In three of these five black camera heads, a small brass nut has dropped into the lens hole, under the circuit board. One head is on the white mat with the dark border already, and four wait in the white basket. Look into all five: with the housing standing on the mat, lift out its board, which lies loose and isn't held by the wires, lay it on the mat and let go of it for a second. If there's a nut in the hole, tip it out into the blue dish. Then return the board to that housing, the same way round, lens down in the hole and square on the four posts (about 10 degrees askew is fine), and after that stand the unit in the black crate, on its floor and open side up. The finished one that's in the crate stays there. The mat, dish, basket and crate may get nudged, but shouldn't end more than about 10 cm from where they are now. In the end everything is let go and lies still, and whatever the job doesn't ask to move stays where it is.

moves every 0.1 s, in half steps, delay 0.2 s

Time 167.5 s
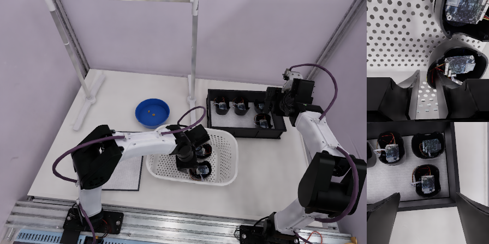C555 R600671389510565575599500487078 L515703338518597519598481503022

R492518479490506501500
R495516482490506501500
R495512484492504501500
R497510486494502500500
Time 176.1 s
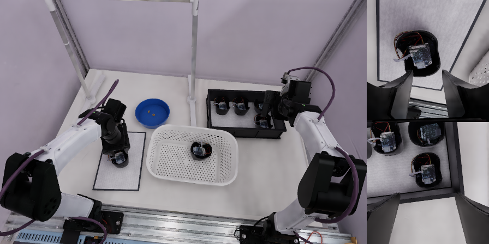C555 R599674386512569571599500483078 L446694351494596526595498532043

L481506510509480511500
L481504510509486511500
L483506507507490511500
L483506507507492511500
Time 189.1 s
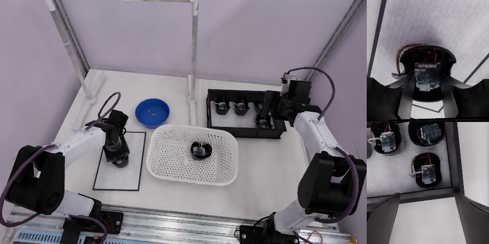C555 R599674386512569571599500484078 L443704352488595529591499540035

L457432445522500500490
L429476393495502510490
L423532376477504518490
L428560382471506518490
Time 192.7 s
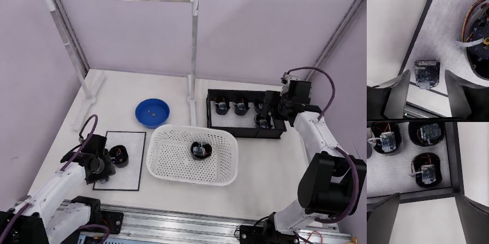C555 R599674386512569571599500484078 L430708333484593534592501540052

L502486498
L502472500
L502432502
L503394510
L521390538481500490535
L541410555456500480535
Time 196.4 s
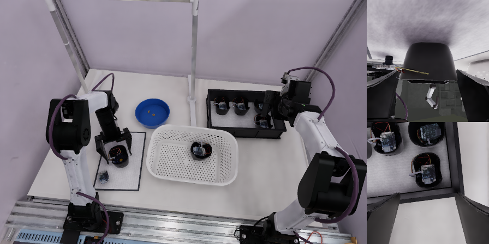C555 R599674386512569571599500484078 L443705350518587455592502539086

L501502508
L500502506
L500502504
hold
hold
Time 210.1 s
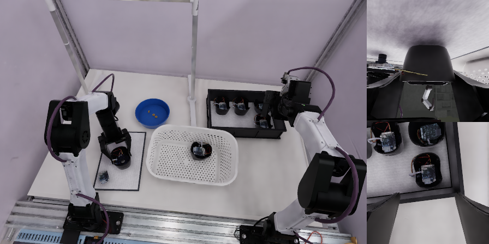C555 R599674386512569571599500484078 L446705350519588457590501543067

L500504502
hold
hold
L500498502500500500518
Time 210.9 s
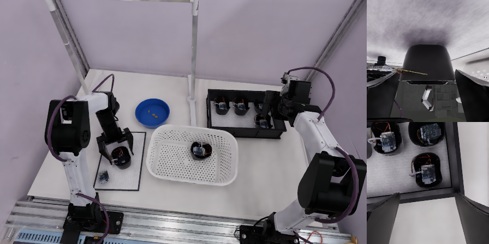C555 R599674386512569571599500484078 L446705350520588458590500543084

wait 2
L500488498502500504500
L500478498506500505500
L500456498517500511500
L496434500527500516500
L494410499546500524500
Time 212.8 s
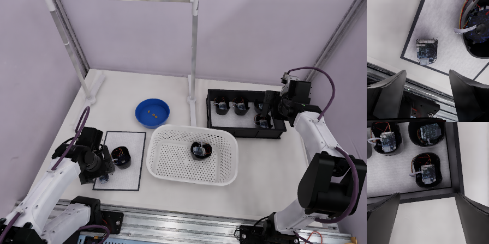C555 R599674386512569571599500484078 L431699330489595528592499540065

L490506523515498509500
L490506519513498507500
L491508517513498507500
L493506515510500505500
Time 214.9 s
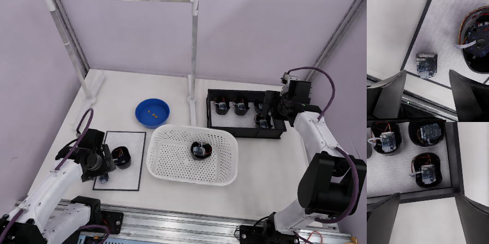C555 R599674386512569571599500484078 L430702333485593533592501540065

L499534514
L499526516
L501514518506500498500
L501506516
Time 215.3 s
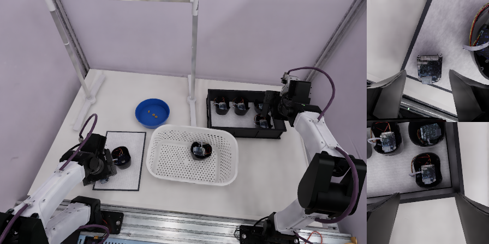C555 R599674386512569571599500484078 L429708332484594531592502539065

L501500516
L501500512
L501500508
L501500508
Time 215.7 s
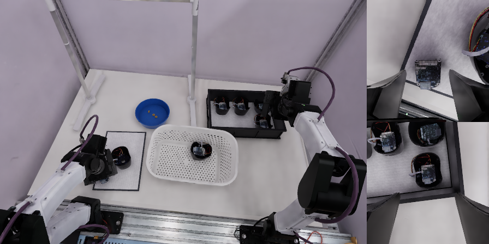C555 R599674386512569571599500484078 L429709333484593533592502539065

L500500506
L500500504
hold
hold
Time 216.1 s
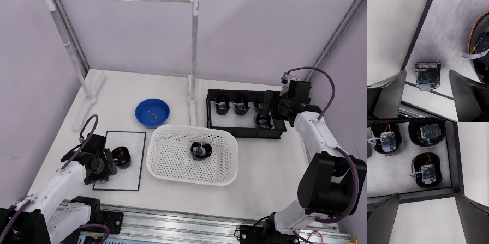C555 R599674386512569571599500484078 L429709334485593533592501539065

hold
L500500500500500500460
L500500500500500500460
L500500500500500500471
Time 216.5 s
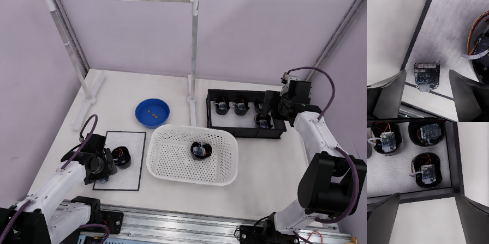C555 R599674386512569571599500484078 L429709334485593534592500539053

L500500500500500500490
L500500500500500502490
L500500500500500502490
L500484500
L498470500
L502430506502498500490
L507388513
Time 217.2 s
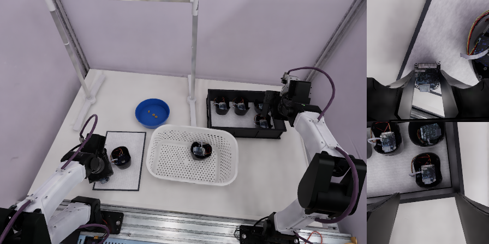C555 R599674386512569571599500484078 L429709333485593533592501539035

L541388557517494491490
L573412582525492482490
L583466583518490480490
L577492586515486483490
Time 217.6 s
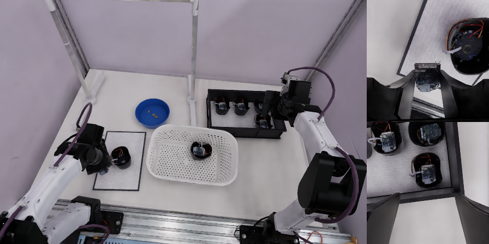C555 R599674386512569571599500484078 L434694341489590541592494538035

L552502574509486489490
L533500559507490493490
L519496539508492495490
L512484529508494497490
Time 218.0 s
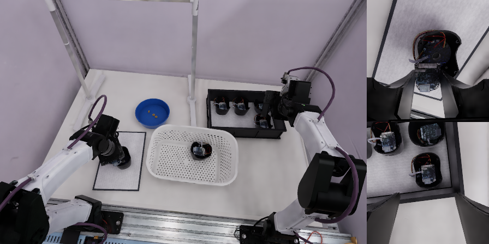C555 R599674386512569571599500484078 L442698348491592538591491541035

L510478525510496497490
L510476523510498497490
L510478523510498497490
L510478521508498497490
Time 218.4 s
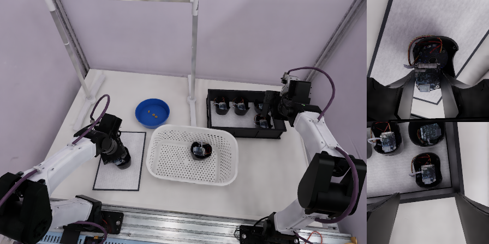C555 R599674386512569571599500484078 L443699349491592538590491542035

L508480519508498499490
L505488512
L500498504
L496502498
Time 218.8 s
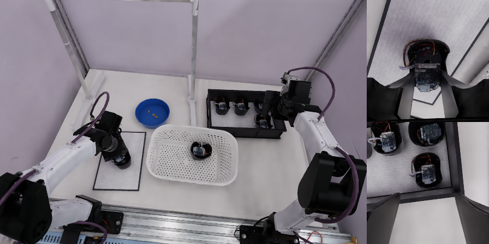C555 R599674386512569571599500484078 L444696352493591541590488542035

L496502498
L496502498
hold
hold
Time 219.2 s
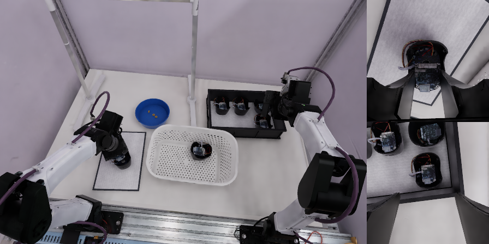C555 R599674386512569571599500484078 L444696352492591541590489543035

hold
L502510500494502500490
L504518500490504503490
L504528502484504505490
L506530505484504505490
L508524505486504503490
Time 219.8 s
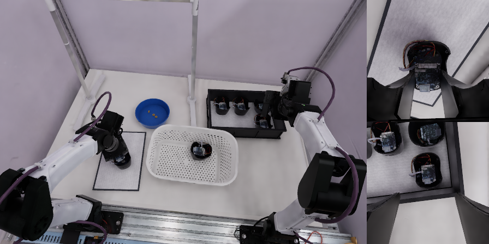C555 R599674386512569571599500484078 L444699351490592537590493543035

L508518503490502503490
L508512501492502501490
L508510501494502500490
L506504501
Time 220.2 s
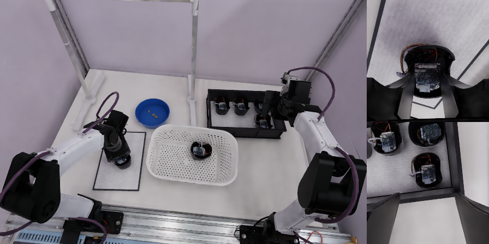C555 R599674386512569571599500484078 L445703351488595530590498543035

L506502500
L504498502
L504496502
L504496502
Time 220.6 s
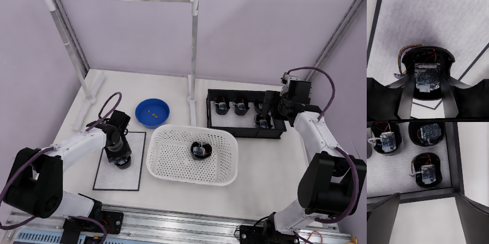C555 R599674386512569571599500484078 L445704351488595529591499542035

L504496502
L504498502
hold
hold
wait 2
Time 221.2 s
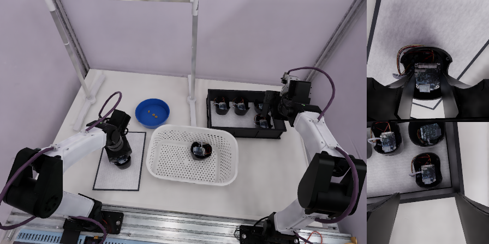C555 R599674386512569571599500484078 L446704352488595529591499542035

L502500496
L501500494
L501500494
L500500494
L500500494
L500500494
L500500494
L500500496
L500500496
L500500496
L500500496
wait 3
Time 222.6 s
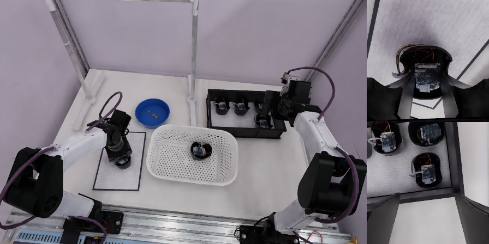C555 R599674386512569571599500484078 L446704351488595529591499542035

hold
L500504498
L498508496496500500490
L498512494
L497516492492500503490
L495520492492500503490
L495522490490500505490
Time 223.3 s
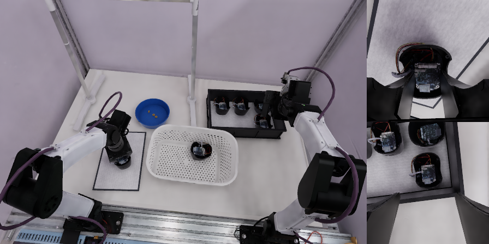C555 R599674386512569571599500484078 L446704351488595528591498542035

L495522490490500505490
L495518492492500503490
L496516494494500502490
L496514494494500502490
L496514494494500502490
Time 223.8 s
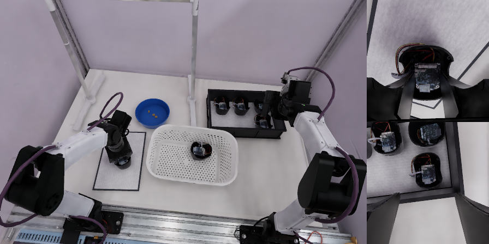C555 R599674386512569571599500484078 L446705351488596527591500542035

L496512494
L498508496
L498504498
L498504498
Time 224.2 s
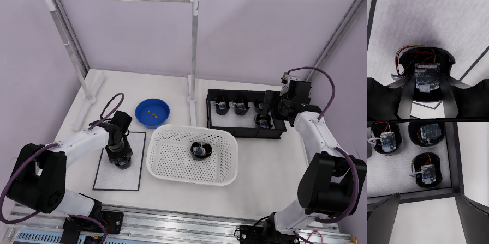C555 R599674386512569571599500484078 L446706350487596525591501542035

L498502498
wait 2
R482502496500498500507 L498502498500500500514
R463502491500496500507 L498502498500500500507
R424502482500492502505 L500502498500500500506
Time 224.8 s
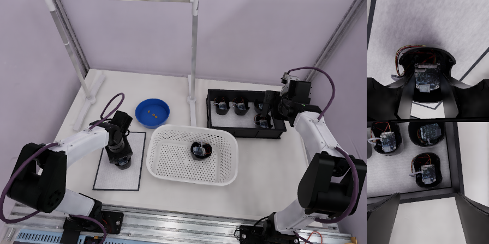C555 R599674386512569571599500484079 L446706350487596525591501542035

R395502473500490502500
R369494465502488502500 L502488504506500498500
R354490462504488502500 L503476510512500497500
R348492458504490502500 L503456516521500492500
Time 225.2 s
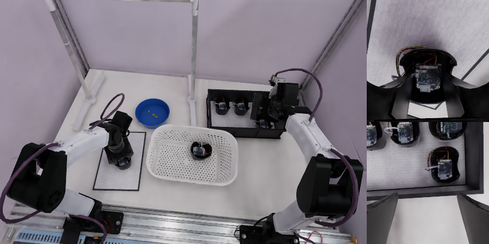C555 R583675383504570571600501493084 L445707350487596524591502542042

R348500456502492500500 L506436520529500490500
R352504458500494500500 L492404521541500487500
R356504458500496500500 L478384520547500486500
R360506457498498500500 L421402496530502496500
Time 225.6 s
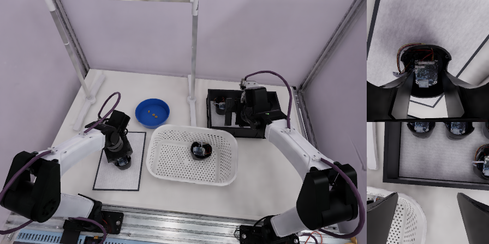C555 R558674378495569572600501506084 L446701352490594533591495542042

R360506461498498500500 L371430473508506505500
R357506470498498498500 L340460455487510515500
R353506474500496498500 L337470445477518518500
R353508472500496498500 L354462452479528516500
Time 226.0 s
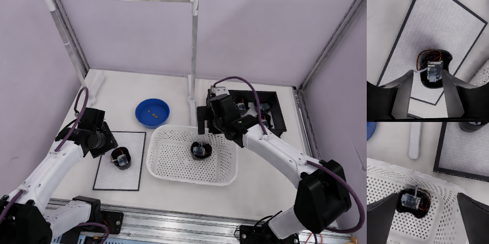C555 R528674370485569571598503518084 L428687351489588546587486548042

R355508472500496498500 L362452463485532515500
R355508472498496498500 L398460478491532513500
R355508472498494496500 L431468488493530511500
R353508470500494496500 L468474501499526506500
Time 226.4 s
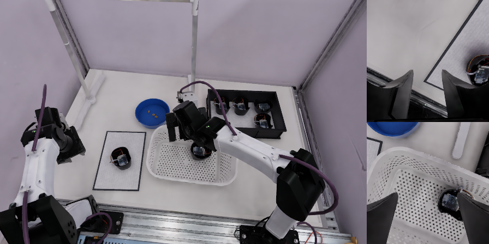C555 R501675365477569569596504528084 L403684342483592535587498548042

R355512468500492494500 L489474509502522504500
R357514468500492494500 L495476512506514501500
R357516468497492492500 L495476512506510501500
R363530469497494492500 L495476514508506501500
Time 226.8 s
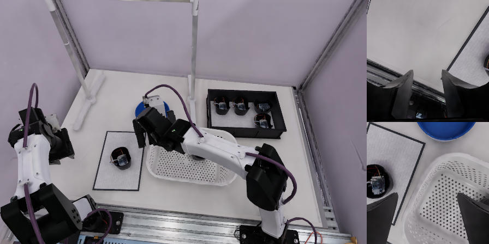C555 R473674359468568567592506538084 L400684341485593533592501540042

R367548469497494490500 L495476514508504501500
R403590470497498486500 L495478514508504501500
R432622476497502484500 L497486510
R481620486497506482500 L498494504
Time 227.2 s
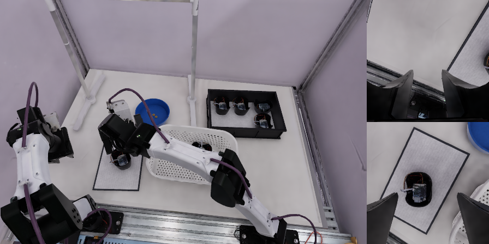C555 R446677354460566564589509545084 L400682342485592536593500537042

R500592502499510488500
R509544511504510496500
R507516515506510500500
R507506513506508500500
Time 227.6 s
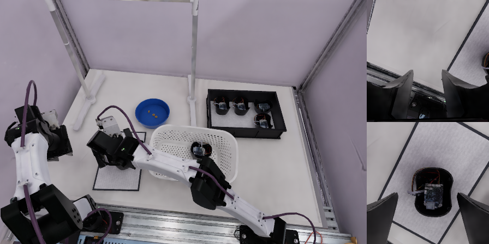C555 R443693351465571561589504546084 L400681343486592537593500537042

R505498514506508501500
R507498513506508500500
R507498513504508500500
R509498509504508500500
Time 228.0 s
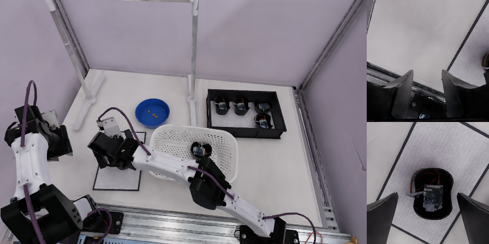C555 R443694351465571562589504545084 L400681343486592537593500537042

R507500507
R504500506
hold
hold
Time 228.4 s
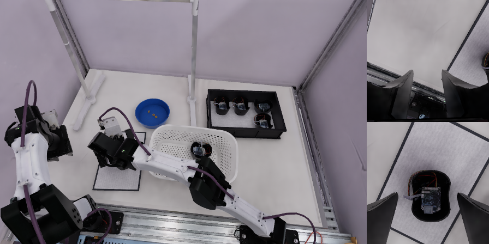C555 R444694352468569564591503542084 L400681343486592537593500537042

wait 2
R500506498498498498500
R502516496496498496500
R502530496496498494500
R501544494493498491500
R501558494491498489500
R502572496491498487500
R505570494491498487500
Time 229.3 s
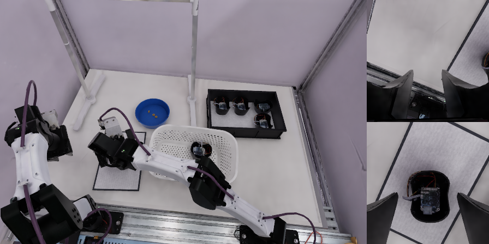C555 R443696353468570564591503542084 L400681343486592537593500537042

R505558492493498489500
R503534492493498493500
R501520494496498496500
R502516496496498496500
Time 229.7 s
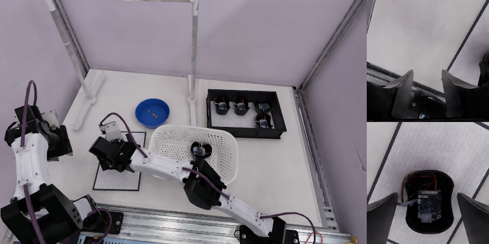C555 R444703352471572563591499542084 L400681343486592537593500537042

R501518494496498496500
R501518494496498496500
R501516494496498496500
R501516494496498496500
R501514494496498496500
R502510496
R500504496
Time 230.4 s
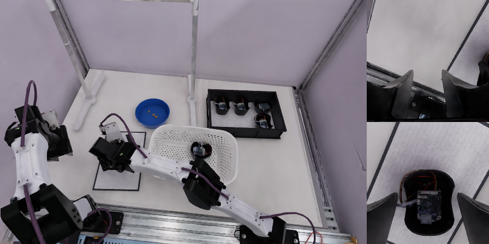C555 R444705352472573563591499542084 L400681343486592537593500537042

hold
R498496498
hold
hold
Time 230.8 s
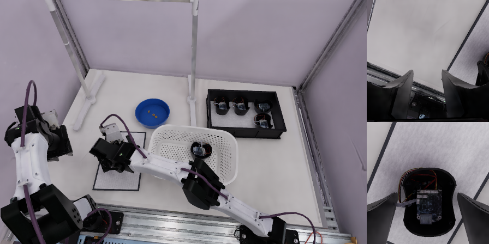C555 R444705352472574561590499543084 L400681343486592537593500537042

hold
R500500500500500500471
R500500500500500500471
R500500500500500500479
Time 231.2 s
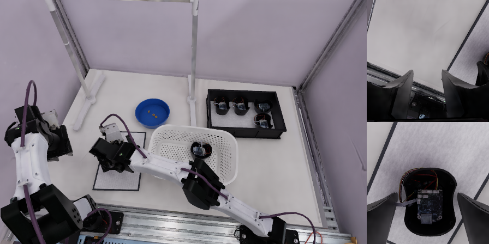C555 R444705352472574561590499543076 L400681343486592537593500537042

R500500500500500500489
R500500500500500500488
R500500500500500500488
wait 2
R500484500500500502490
R500470500502500504490
R500434502505500510490
R502400502507500513490
R515358507509500517490
R525318510512500521490
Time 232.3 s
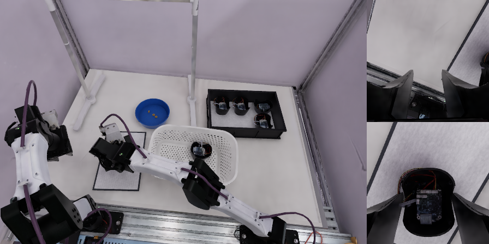C555 R444705352472574561590499543067 L400681343486592537593500537042

R548292520514502523490
R571284530514504523490
R618336542511508513490
R650392548506512505490
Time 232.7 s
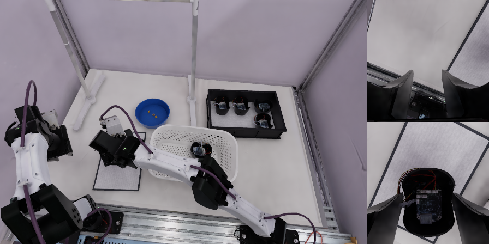C555 R449685352468570563591504542067 L400681343486592537593500537042

R669442548504514500490
R663460551504516502490
R651458552506514505490
R647454550509514509490
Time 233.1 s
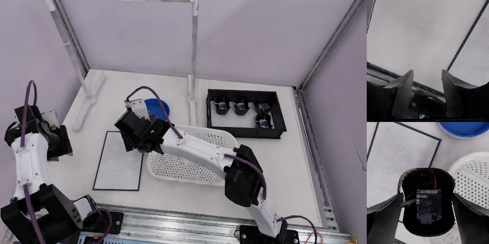C555 R476677359477573564595501533067 L400681343486592537593500537042

R647448550511512509490
R651448550511512509490
R651452550511512507490
R651460550508512505490
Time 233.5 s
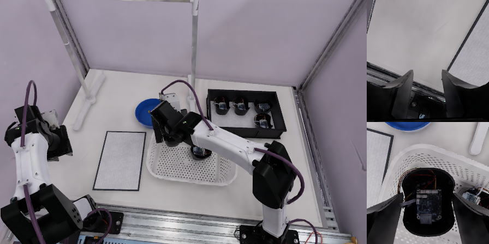C555 R502676366486575565598500522067 L400681343486592537593500537042

R652466548508512503490 L516500503
R652472546506510501490 L530498504500504500500
R651476550506508501490 L571494510500508500500
R649478556508508499490 L609490513500514500500
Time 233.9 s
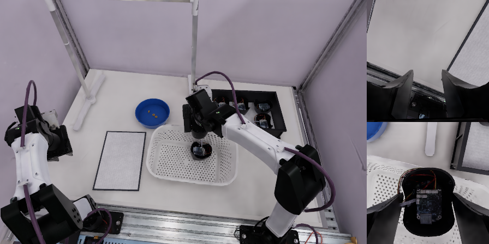C555 R529675373494576565600500510067 L401681343486592537593500537042

R642484567510506501490 L646492514498516498479
R639490575510504501490 L659496509494514499479
R625494584510502501490 L659504505490510499485
R616502591510502499490 L655506509490506499500
